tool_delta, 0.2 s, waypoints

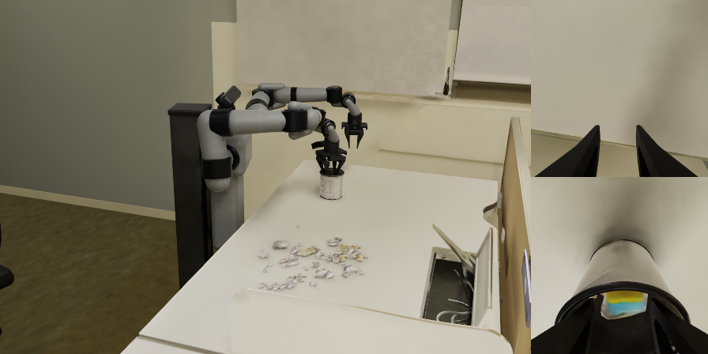R 243 738 2056, 0 100 0, 89 0 46, 44. L 358 693 2273, 0 100 -1, -99 0 12, 28. Base. Camera 823, 0 34 94, 100 0 0

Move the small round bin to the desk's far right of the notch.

R487491453500500502499 L500500500500500499501
